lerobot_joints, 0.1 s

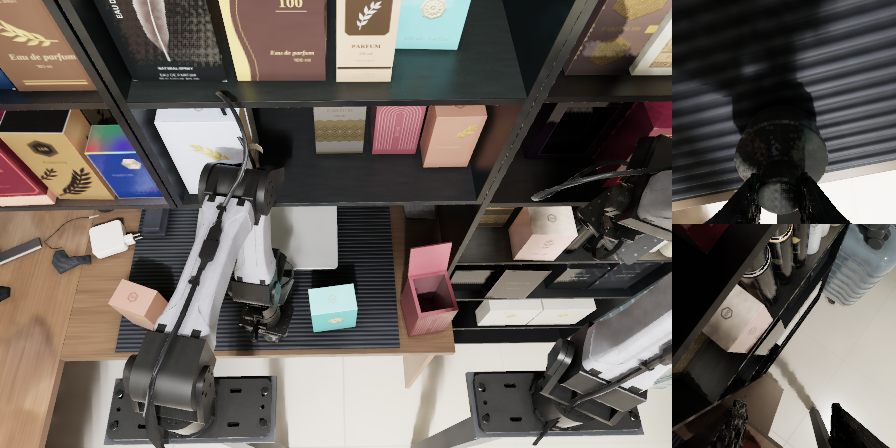R joints -26 98 31 4 11 28, 263 -402 423, 30 -38 -88, -84 -54 -5, 43. L joints -10 187 71 26 -1 5, 223 188 55, -1 1 -100, -26 -96 0, 21. Camera -88 49 1132, 47 -1 -89, -2 -100 0
{"right_j1.pos": -26.5, "right_j2.pos": 97.9, "right_j3.pos": 30.6, "right_j4.pos": 3.7, "right_j5.pos": 11.0, "right_j6.pos": 28.5, "right_grip.pos": 45, "left_j1.pos": -10.4, "left_j2.pos": 187.3, "left_j3.pos": 71.5, "left_j4.pos": 25.6, "left_j5.pos": -1.1, "left_j6.pos": 4.9, "left_grip.pos": 23}

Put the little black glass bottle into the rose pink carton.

{"right_j1.pos": -26.5, "right_j2.pos": 97.9, "right_j3.pos": 30.6, "right_j4.pos": 3.7, "right_j5.pos": 11.0, "right_j6.pos": 28.5, "right_grip.pos": 45, "left_j1.pos": -10.9, "left_j2.pos": 179.1, "left_j3.pos": 64.3, "left_j4.pos": 25.6, "left_j5.pos": -0.9, "left_j6.pos": 6.4, "left_grip.pos": 18}
